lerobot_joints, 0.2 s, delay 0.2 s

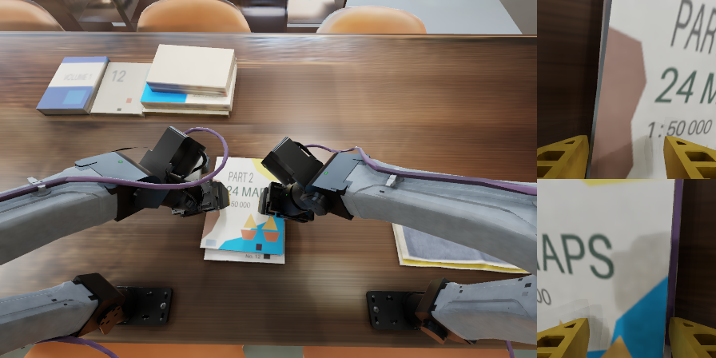R joints 51 98 57 -30 -9 57, 207 -15 36, 8 35 -93, -8 -93 -35, 46. L joints -33 81 42 -34 10 -43, 217 134 46, 15 -31 -94, 12 -94 33, 45. Camera 54 1 554, 41 1 -91, 1 -100 0
{"right_j1.pos": 50.5, "right_j2.pos": 98.3, "right_j3.pos": 57.2, "right_j4.pos": -29.9, "right_j5.pos": -9.4, "right_j6.pos": 57.3, "right_grip.pos": 50, "left_j1.pos": -32.8, "left_j2.pos": 81.0, "left_j3.pos": 42.1, "left_j4.pos": -33.6, "left_j5.pos": 10.2, "left_j6.pos": -42.6, "left_grip.pos": 49}

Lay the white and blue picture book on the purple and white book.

{"right_j1.pos": 51.5, "right_j2.pos": 96.2, "right_j3.pos": 56.0, "right_j4.pos": -23.3, "right_j5.pos": -10.2, "right_j6.pos": 58.4, "right_grip.pos": 49, "left_j1.pos": -32.9, "left_j2.pos": 79.7, "left_j3.pos": 40.8, "left_j4.pos": -28.2, "left_j5.pos": 17.5, "left_j6.pos": -42.1, "left_grip.pos": 48}
